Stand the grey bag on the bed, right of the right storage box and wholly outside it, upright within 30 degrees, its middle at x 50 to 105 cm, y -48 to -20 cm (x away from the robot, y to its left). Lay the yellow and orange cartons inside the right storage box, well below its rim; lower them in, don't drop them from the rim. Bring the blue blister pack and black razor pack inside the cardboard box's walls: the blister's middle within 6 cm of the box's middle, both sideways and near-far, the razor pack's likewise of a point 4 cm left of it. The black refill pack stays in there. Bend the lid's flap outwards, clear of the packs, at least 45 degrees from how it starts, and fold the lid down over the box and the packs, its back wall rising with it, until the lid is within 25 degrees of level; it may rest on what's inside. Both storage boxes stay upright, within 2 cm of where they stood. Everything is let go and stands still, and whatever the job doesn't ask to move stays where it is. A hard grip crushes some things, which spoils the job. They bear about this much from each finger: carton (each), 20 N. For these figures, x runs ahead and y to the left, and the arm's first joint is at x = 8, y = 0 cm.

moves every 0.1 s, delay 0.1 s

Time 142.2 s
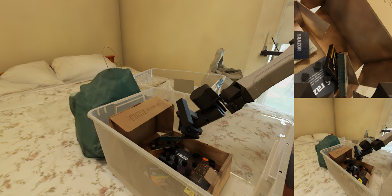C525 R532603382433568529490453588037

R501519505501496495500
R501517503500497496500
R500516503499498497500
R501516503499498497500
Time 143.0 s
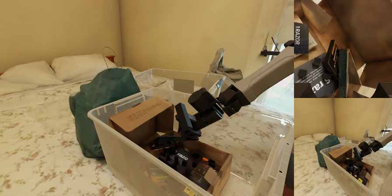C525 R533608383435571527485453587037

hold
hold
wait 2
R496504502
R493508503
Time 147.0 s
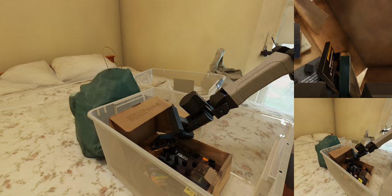C525 R528612387436572527484454587017

R498468500500499503500
R497462501500499504500
R497454501500500505500
R496446502501500506500
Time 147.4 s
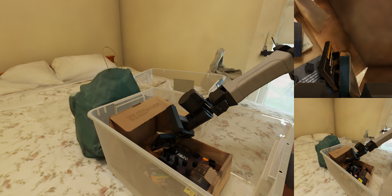C525 R529611387439575526482455587016

R495451503501500507500
R494460503501500508500
R496470503501500506500
R498478503501500505500
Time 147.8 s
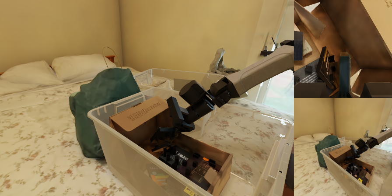C525 R528603387437574525482455588016

R498479502501500505500
R497478502501500505500
R498480502501500504500
R498486502501500503500
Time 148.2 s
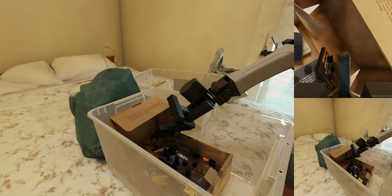C525 R528600387436573526483454587016

R499493501
hold
hold
hold
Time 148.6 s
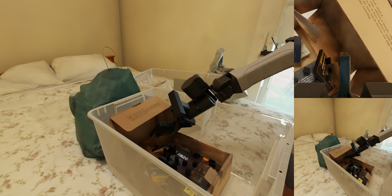C525 R527598387435571526484454587016

R503486484504499497490
R506472468508497495490
R507463459511496495490
R505462456512496496490
R504470461512497496490
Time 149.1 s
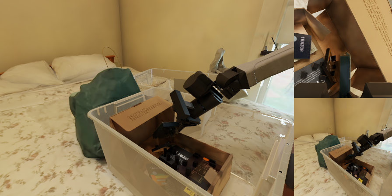C525 R530590379439574529478449583015

R506480466512498495490
R508491466512498495490
R508498463512498494490
R509503461512497493490
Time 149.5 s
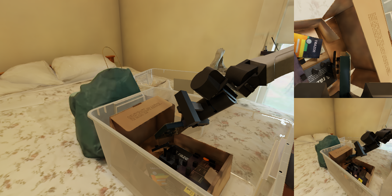C525 R531582367441573535471441575015

R507508461511498493490
R507521464510499493490
R507533469508500493490
R506534479506501493490
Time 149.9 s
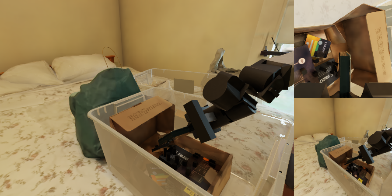C525 R533578355441571539466434567015

R506535485504502494490
R505534489502502496490
R505534488502502496490
R507537488502501495490
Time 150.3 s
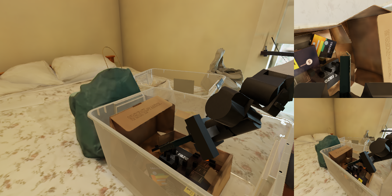C525 R534583350442570542465432565015

R509540489502500493490
R509541492502500493490
R510541495502500493490
R510542496502500492490
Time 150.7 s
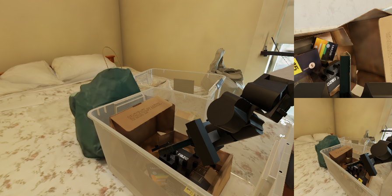C525 R533585348440569542467432565015

R511542496502500492490
R511540496502500492490
R511537496502500492490
R511535496502500492490
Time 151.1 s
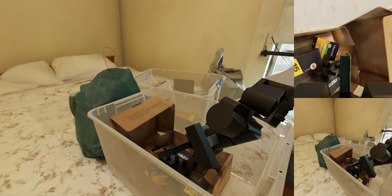C525 R533587348440569542467432565015

R510533495502500492490
R510533495502500492490
R510533495502500493490
R510532495502500493490
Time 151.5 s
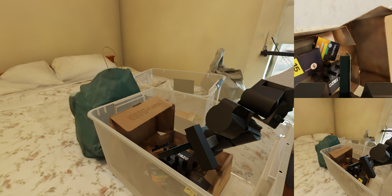C525 R533589348441569542467432565015

R509527496502500493490
R506516498501500496490
R503505501
R502501501
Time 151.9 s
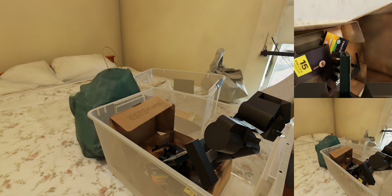C525 R535596347445571544463432564015

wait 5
R500498499
R500498499
R500498499
R500498499
R500498499
R500498499
R500498499
hold
R500498499
hold
R501500498499500500522
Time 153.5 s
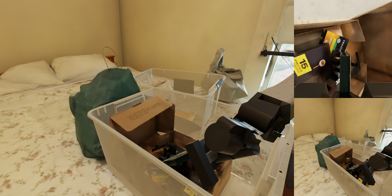C525 R536596347445571544463432563015

R501502496499500500522
R507495493500500500518
R511486491
R513473490501502503500
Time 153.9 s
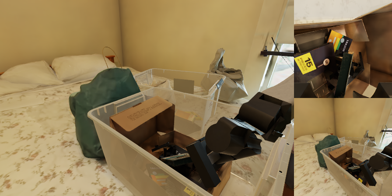C525 R538597346447574542460435565037

R511462490499503505500
R504468496494509508500
R495476499490514511500
R489483500486518513500
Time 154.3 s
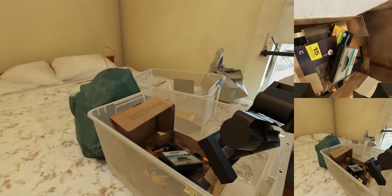C525 R544591343449576541461437568036

R489487502484519512500
R488488505483521512500
R488488506483521512500
R487488505483521513500
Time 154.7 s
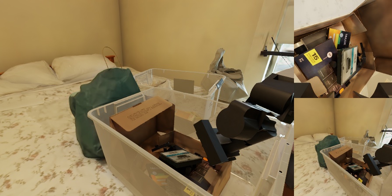C525 R544590343451579538478447582036

R488489504482520513500
R488488505482521513500
R488486506482521513500
R488487506483521512500
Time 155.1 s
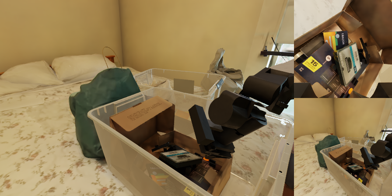C525 R543590344452582533499462593036

R489489506483520512500
R489490506483520512500
R490491507483520511500
R493495508483520509500
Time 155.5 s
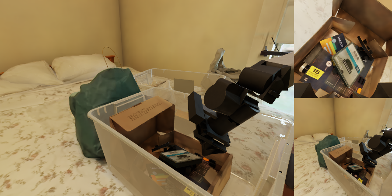C525 R542588344451583527520481596036

R493499508484520508500
R494500506489515506500
R495499505494510504500
R495497504498506503500
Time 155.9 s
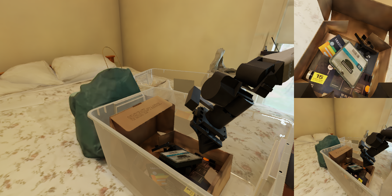C525 R541588345450584522536497593036

R495496506501504503500
R495496508502503503500
R495496508502503503500
R496497508503502502500
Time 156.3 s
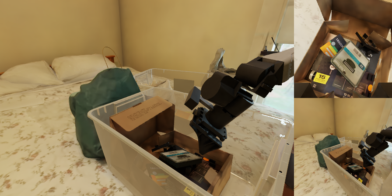C525 R541588344450584520538500592036

R497498508503502501500
R498499506502502501500
R498499504
R498499502
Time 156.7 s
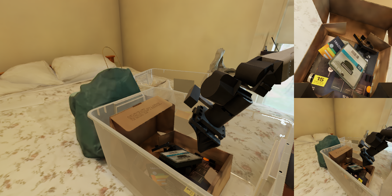C525 R540588346449583523540500592036

hold
hold
hold
R495498506506495501500
R490496512512490501500
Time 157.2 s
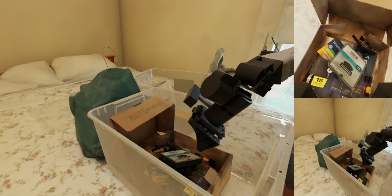C525 R540588347449583523540499592036

R487495517518486500500
R487495521521483499500
R485495522523482499505
R486497523524482498505
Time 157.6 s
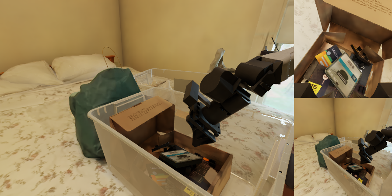C525 R535585351442577528530487595037

R488500523524482497500
R490503523525482495500
R493507524525482493500
R493508524525482493500
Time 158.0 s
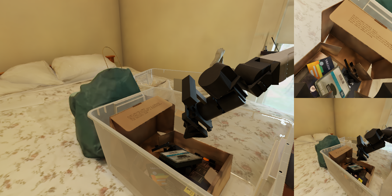C525 R529580357434567533515468594042

R492508523525482493500
R493507522525482493500
R492505522526482493505
R493505521526482493505
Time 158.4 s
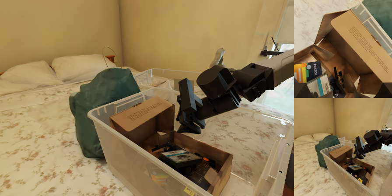C525 R524579363427558536501449586043

R492504521526482494505
R493504520525482493500
R492502519525482493500
R490501517524481494500
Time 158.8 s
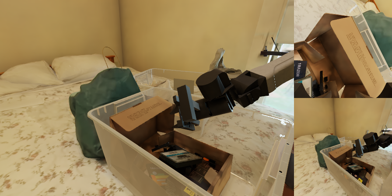C525 R520578370422549538490430571047

R489502515524480494500
R489504514524480493500
R488504513524479493505
R487505512524479494505
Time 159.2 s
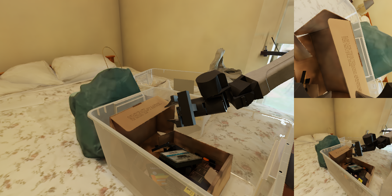C525 R516575378416540536482416552049

R484510510520482493500
R481516507516485492500
R476521503510488493500
R473523500506491494500
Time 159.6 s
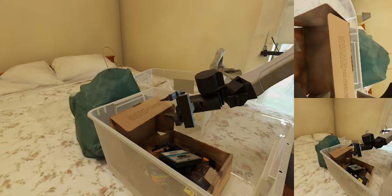C525 R512573383412536532475409533053

R474516498503493497500
R480510497502495498500
R483509497501496498500
R484512498501496498500
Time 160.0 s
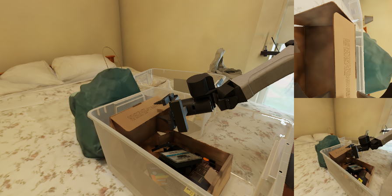C525 R507575384412536530472409529053

R484515499501496497500
R484517499501497497500
R484515499501497497500
R484514499501497497500
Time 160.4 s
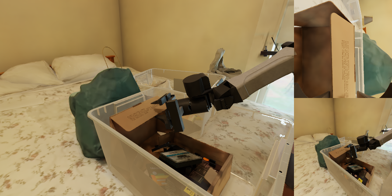C525 R504576385411536529472408529053

R487514498501497497500
R490513498500497497500
R492514497500496497500
R492513497500496497500
